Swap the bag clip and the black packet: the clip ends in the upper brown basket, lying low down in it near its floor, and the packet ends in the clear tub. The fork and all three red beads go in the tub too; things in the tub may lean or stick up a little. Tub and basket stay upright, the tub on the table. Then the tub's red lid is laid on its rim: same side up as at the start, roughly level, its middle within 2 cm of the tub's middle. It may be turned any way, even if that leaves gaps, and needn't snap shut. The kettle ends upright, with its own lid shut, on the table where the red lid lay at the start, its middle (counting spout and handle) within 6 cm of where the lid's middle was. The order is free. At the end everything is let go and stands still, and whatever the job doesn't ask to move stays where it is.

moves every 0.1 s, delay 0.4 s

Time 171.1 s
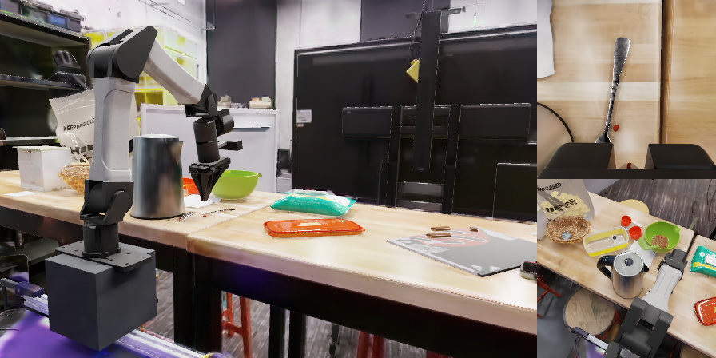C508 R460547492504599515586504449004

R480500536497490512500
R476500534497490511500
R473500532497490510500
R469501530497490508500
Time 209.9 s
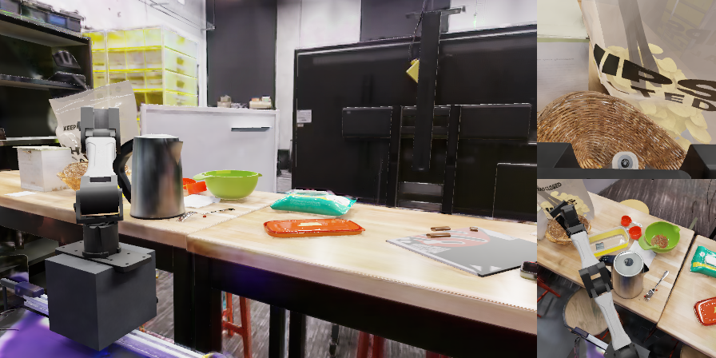C508 R348541584452550573576482562043

R500507498
R503505500
R503502501
R502498501
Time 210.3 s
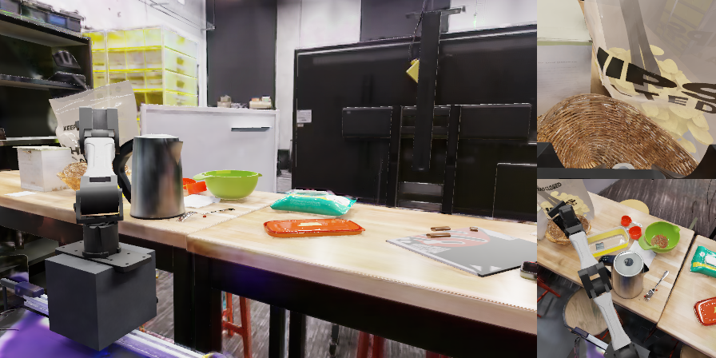C508 R346541583453550573576482562050

R502495502
R502494502
R501494502
R500494501
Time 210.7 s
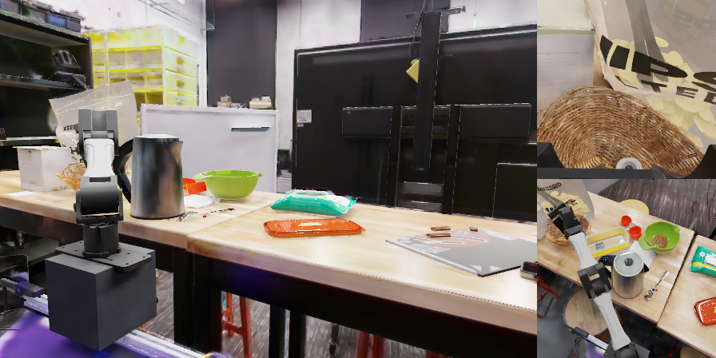C508 R346544583454553571577483562050

R499494501
R499495501
R499495501
R500496501
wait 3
R502487495
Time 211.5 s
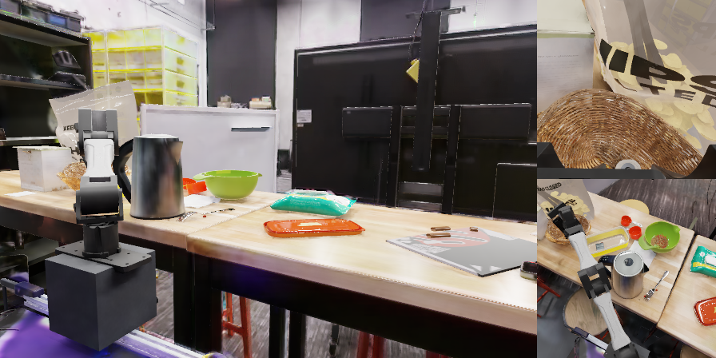C508 R346543583454552572577483562050

R505474491501500501500
R509458485
R511435483504500502500
R515420484506501504500
R514432488506501504500
R519444486503503504500
R530472483496506504500
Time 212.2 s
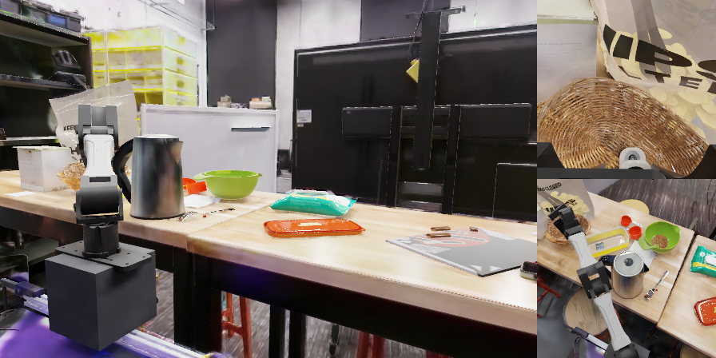C508 R347543580455556570576484563050

R540492480490509504500
R546498479487511505500
R548495480488512506500
R546491477488512506495
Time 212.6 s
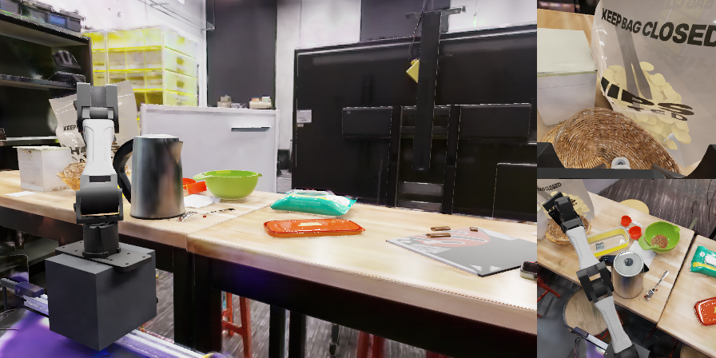C508 R350523577454549574578483560050

R544490475488512506495
R543490474488511507500
R543494473487511507500
R544497472486511507500
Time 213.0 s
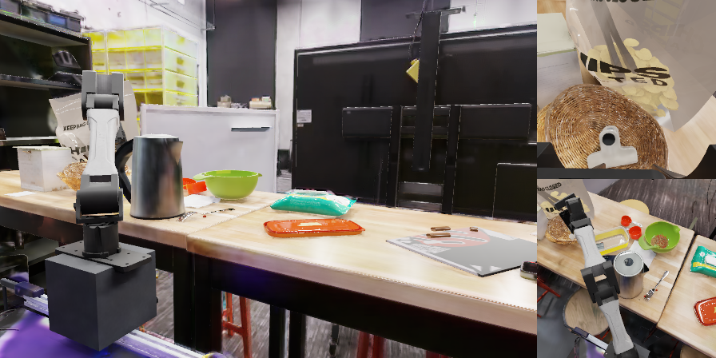C508 R363526572460558571584492553048

R543499471485511507500
R541500469485510507496
R539500468485510507500
R538500467485510507495
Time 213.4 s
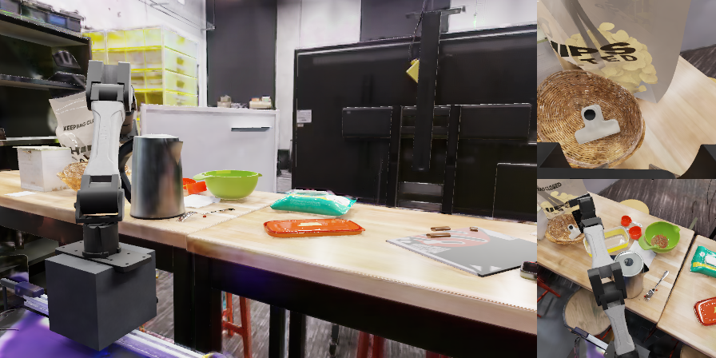C508 R377525567466564569591502542044

R538499467485510507500
R539499467485510507500
R539500466485510508500
R539501465485510508500
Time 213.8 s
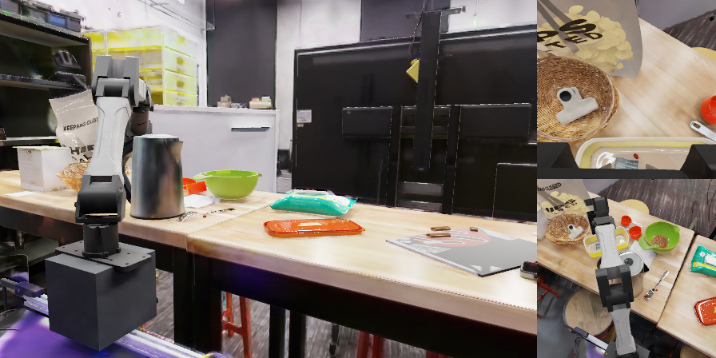C508 R391526561472571564595511530038

R537501465485510508500
R535500465485510508500
R534500465485510508500
R534498465486510508495
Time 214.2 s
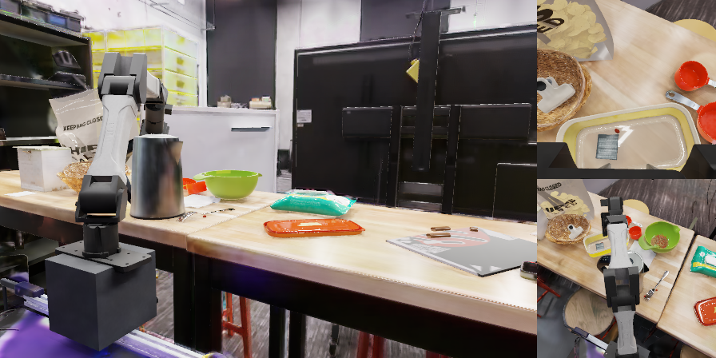C508 R404527556475578558597519516038

R535496467487510507495
R535495468488510507500
R534494470489510507500
R533495470489510507500
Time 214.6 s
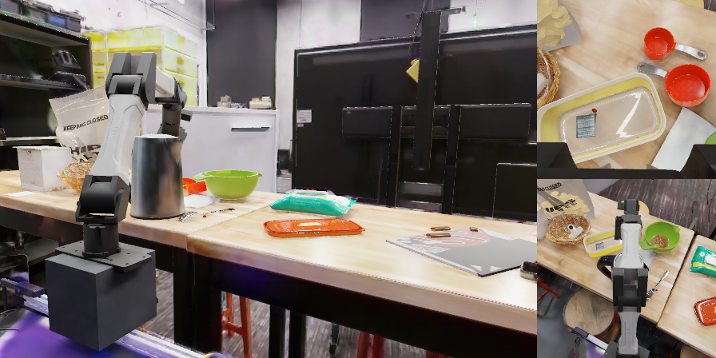C508 R418530549478584549597525500037

R532497470489510507500
R531500470488510507500
R530504469488510507500
R530507469487510507500
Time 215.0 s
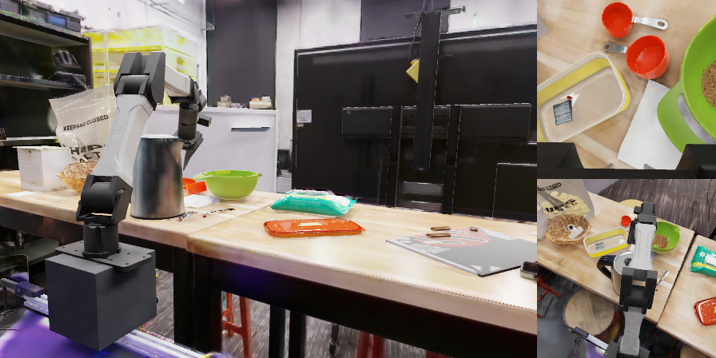C508 R431531541479589541595529485033

R530512468486510508500
R528513466486510507500
R527512463487511506500
R522510459488511505500
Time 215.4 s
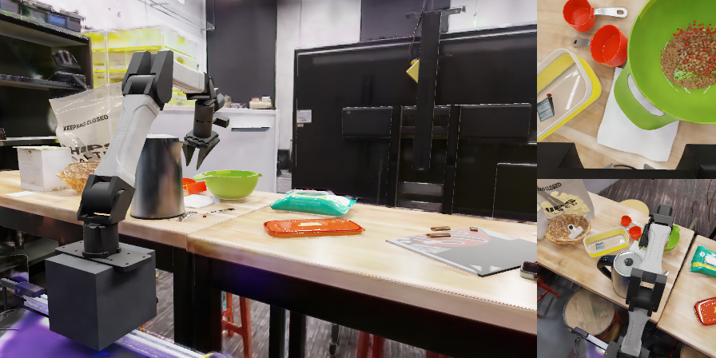C508 R444530533481592534590530470033

R519510456487511504500
R512507450487511501500
R509498448490512498500
R504490446492511495500
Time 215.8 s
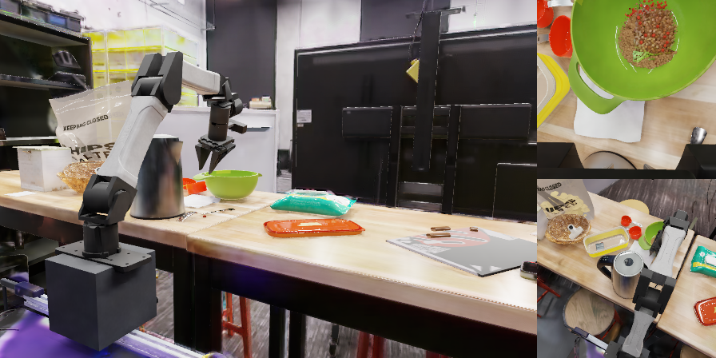C508 R454532526480594528585531458033

R503486452495511493500
R504487466497508493500
R503499475498507494500
R503509480498506495500
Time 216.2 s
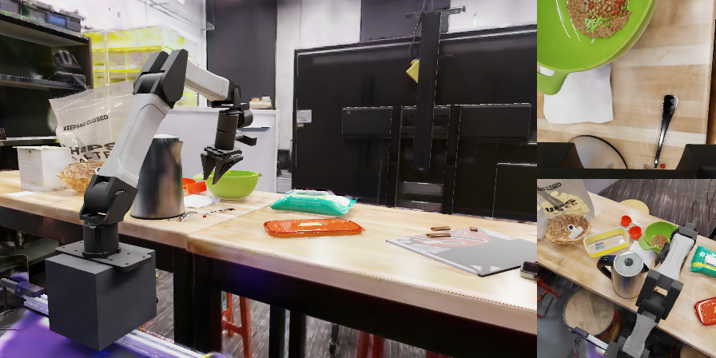C508 R458537511480597516578526444033

R502514481497506495500
R505509487500506495500
R507505497503504494500
R507503501504503495500
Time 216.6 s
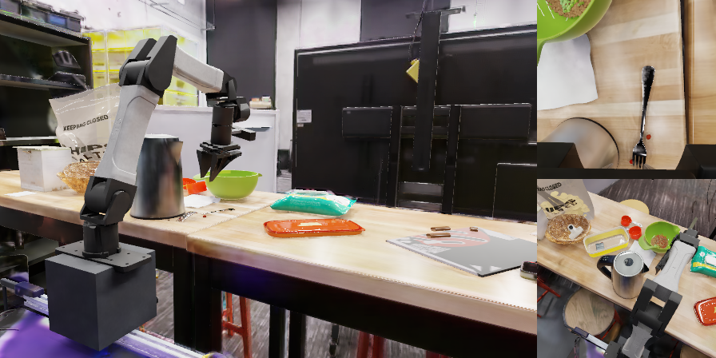C508 R458535502484598514576521438033

R507503503504503495500
R505505503504502496500
R504506502503502497500
R503507502503502497500
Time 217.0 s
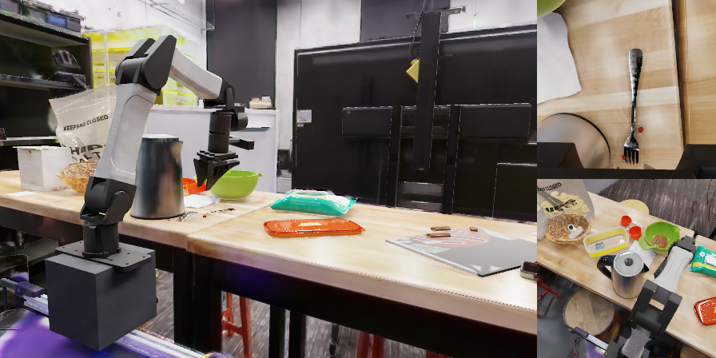C508 R457540498485599509574517435033

R503505502503502497500
R503504501502501497500
R503501500502501498500
R502500500502501498500
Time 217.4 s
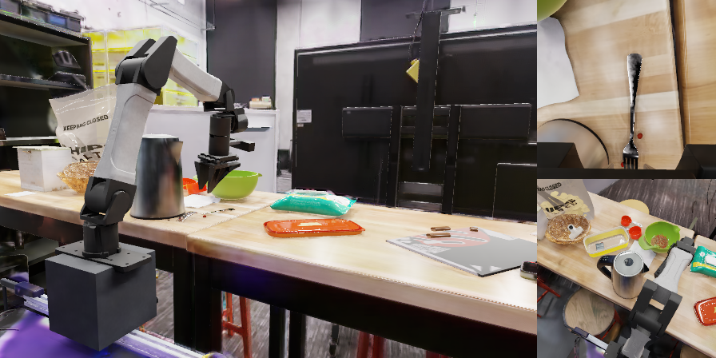C508 R458542499487599511574517435033

R502500499
R502500499
R502499499
R502497500
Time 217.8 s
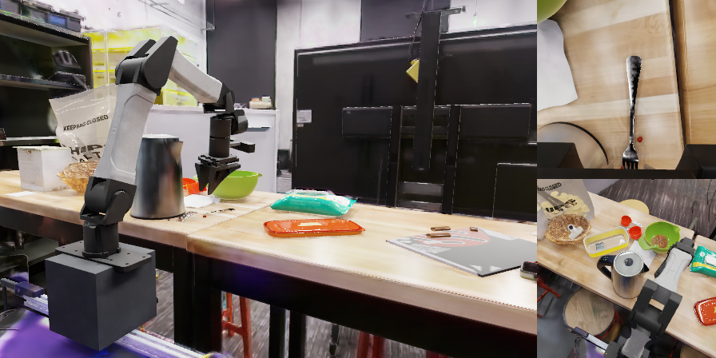C508 R458543499487599511574517435033

R502496501
R502497500
hold
hold
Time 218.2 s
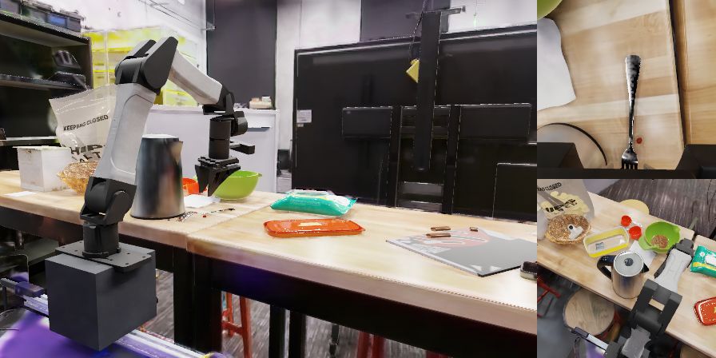C508 R458544499488599512574517435033

R500501498
hold
hold
R499509501499500499500
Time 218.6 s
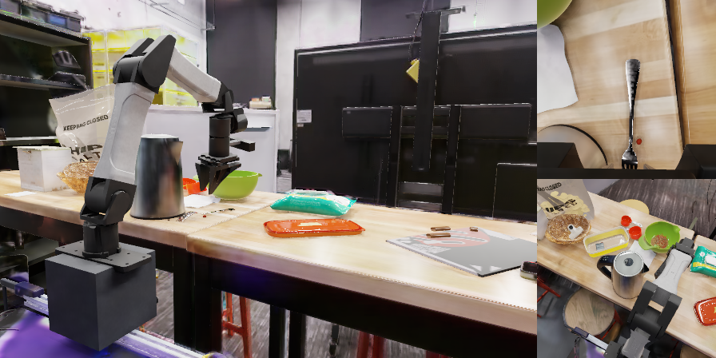C508 R458543499489599513574517434033

R499517502498500498500
R499524504498500498500
R499528507498500497500
R499530510498499497500
R498532510497499498500
R498531509497499499500
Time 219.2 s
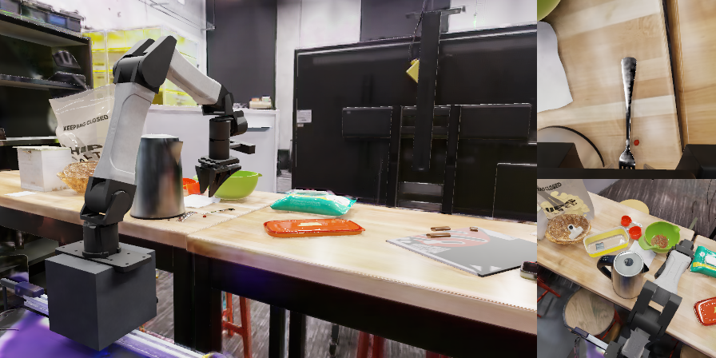C508 R458545498490599512573515433033

R498528507
R497525506
R497523506
R496520505
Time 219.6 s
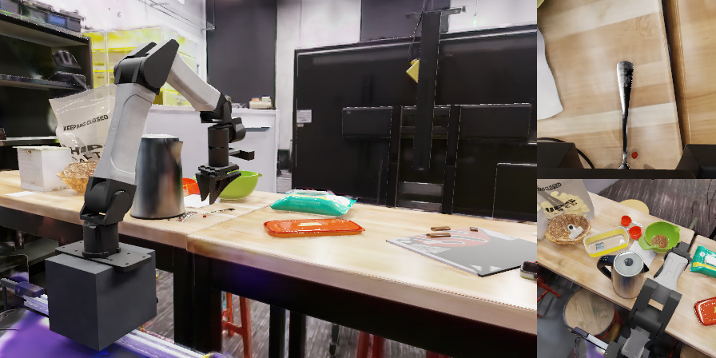C508 R459551500494599512573513433033

R495517503498498501500
R495515503497498501500
R494513502497498502500
R494513502497498502495
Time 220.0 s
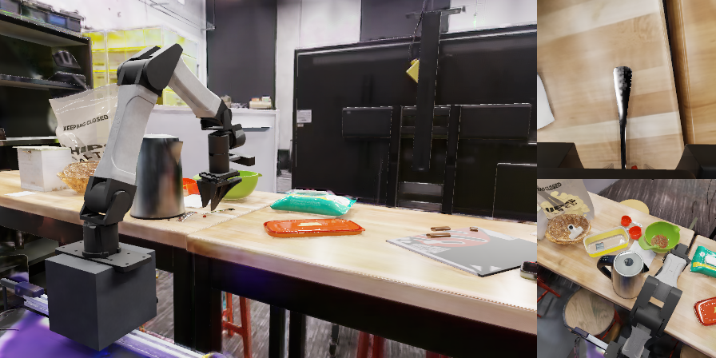C508 R460555501495599512573512432033

R495512502497498502495
R495510502498498502492
R497505502499499501492
R500500502501500500492
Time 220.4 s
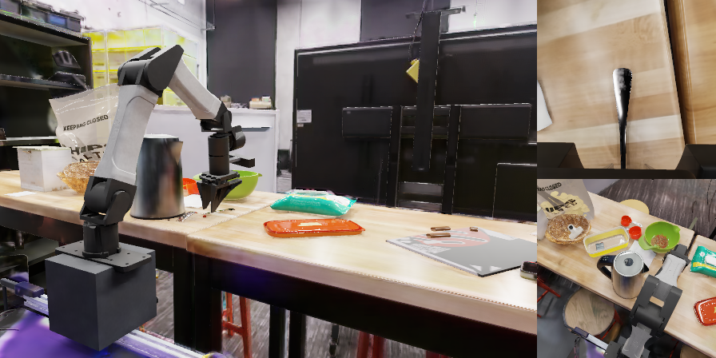C508 R459557501495599512573512432031

R501499502501500500494
R501499502501500500493
R500499501500500500495
R500499501500500500495
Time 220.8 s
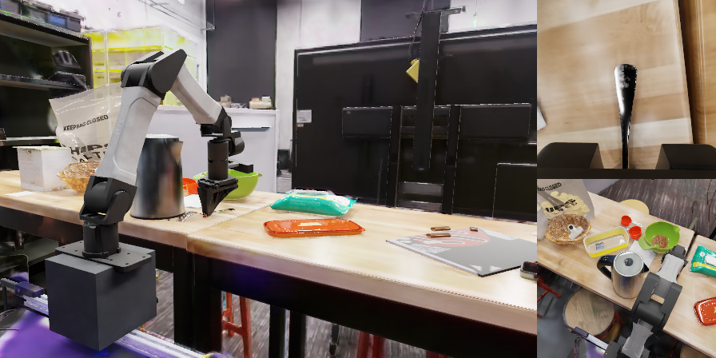C508 R458559501493599509574511433016

R500499501500500500495
R500499501500500500495
R500499501500500500495
R500499501500500500495
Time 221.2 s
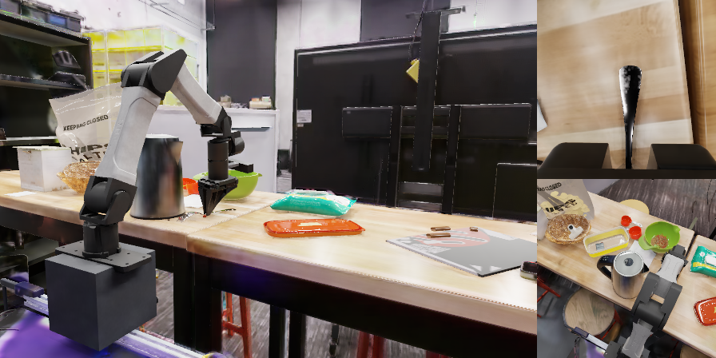C508 R458559501494599509574511433006

R500491500500500500506
R500483500
R500473499
R498466496
R496466493
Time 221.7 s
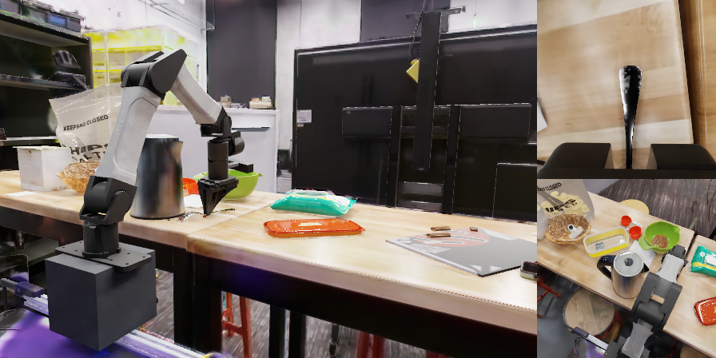C508 R458559501494599510574511433005

R495468491
R494475489
R494480490
R495483491
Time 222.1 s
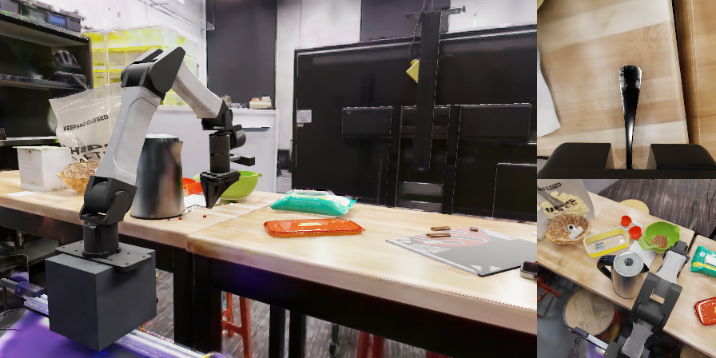C508 R460554504495599511574511433005

R496483493
R497483495
R498484496
R498485497
